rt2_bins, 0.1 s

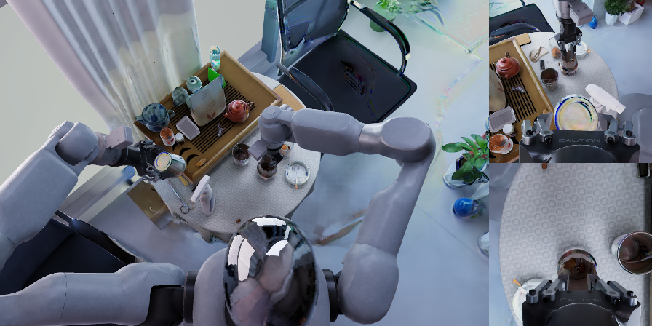R 446 -65 97, -1 0 -100, 74 67 0, 28. L 354 235 332, 14 -56 -82, -97 -24 0, 70. Camera -10 46 1311, 35 -2 -94, -1 -100 2

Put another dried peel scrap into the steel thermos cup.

0 128 128 145 128 128 128 175 128 128 128 128 128 128 129
